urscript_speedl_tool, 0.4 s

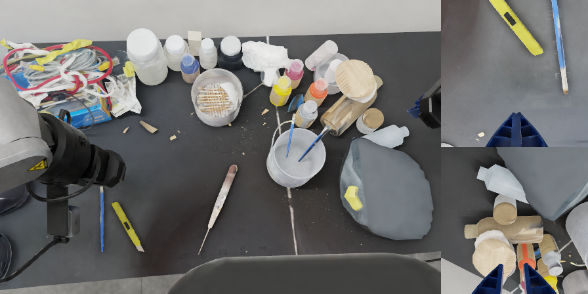R 309 680 231, -14 98 11, -72 -3 -69, 17. L -194 785 133, 20 98 -4, -97 20 11, 0. Camera 885, 0 97 23, 100 0 0

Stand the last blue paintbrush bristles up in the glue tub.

speedl(in_tool([0.000, 0.000, 0.000, 0.00, 0.00, 0.00]), a=5) # right
rq_move(212) # right
speedl(in_tool([0.012, 0.052, 0.034, -0.08, 0.12, -0.08]), a=5) # left
rq_move(180) # left
